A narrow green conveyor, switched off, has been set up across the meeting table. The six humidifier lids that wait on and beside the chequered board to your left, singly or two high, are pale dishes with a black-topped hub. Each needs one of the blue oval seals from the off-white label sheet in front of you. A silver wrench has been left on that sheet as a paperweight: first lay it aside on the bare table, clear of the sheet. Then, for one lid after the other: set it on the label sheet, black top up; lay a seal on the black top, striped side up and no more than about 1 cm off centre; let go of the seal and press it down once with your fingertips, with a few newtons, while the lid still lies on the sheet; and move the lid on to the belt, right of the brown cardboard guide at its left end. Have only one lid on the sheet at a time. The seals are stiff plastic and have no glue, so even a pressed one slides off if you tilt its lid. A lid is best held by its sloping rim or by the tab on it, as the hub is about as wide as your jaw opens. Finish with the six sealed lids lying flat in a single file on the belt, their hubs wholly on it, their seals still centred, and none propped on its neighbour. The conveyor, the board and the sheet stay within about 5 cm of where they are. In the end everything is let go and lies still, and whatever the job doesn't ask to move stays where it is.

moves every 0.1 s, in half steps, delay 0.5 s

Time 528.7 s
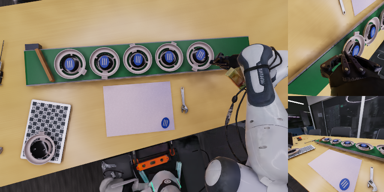C584 R606701309460589522421454541006e576599197

R505506509
R505506509
R505504507
R505502504
R504500501
hold
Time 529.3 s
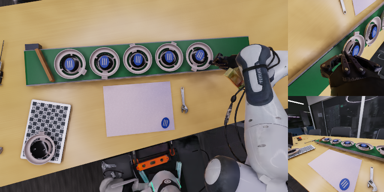C584 R606703309460589522421454541006e576600198

hold
hold
R498500496
R498502496
R499502494
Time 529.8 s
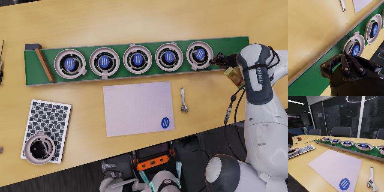C584 R606703311460589523422454543006e577601198

R499502494
R501500496
R499500494
R498500496
hold
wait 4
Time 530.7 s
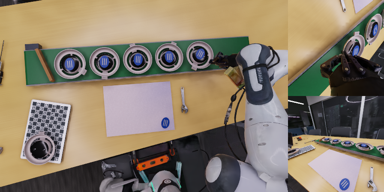C584 R607703311460589522422454543006e577601199

R498500496500500500534
R500498497500500500534
R500498497500500500533
R500498497500500500524
R506480492500500500515
R516460487500500500506
R516432471499498502500
R513410456499496502500
R466418431499492502500
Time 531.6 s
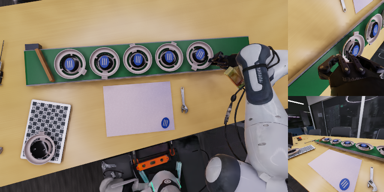C584 R607703311460589522422454543029e577601198

R419438413499490502500
R372466397499488502500
R343488389499486502500
R336498388501486498500
R339504388504488495500
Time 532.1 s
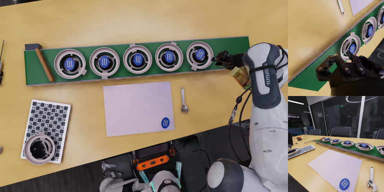C584 R608695308460589522422454542039e576597195

R343502389504488495500
R347500390505488497500
R350496392505490497500
R352494396507492498500
R350494399507494498500
